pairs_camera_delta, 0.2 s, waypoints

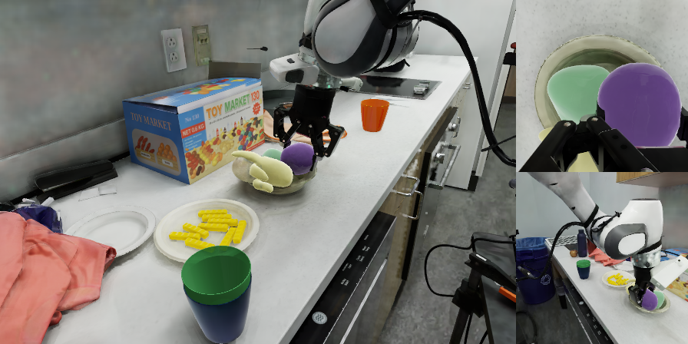R 85 -24 710, -13 83 54, 85 37 -37, 61. Camera 361, -4 -89 -45

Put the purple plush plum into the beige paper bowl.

rotation rx=+0.1 ry=-0.5 rz=-0.2 grip=+18
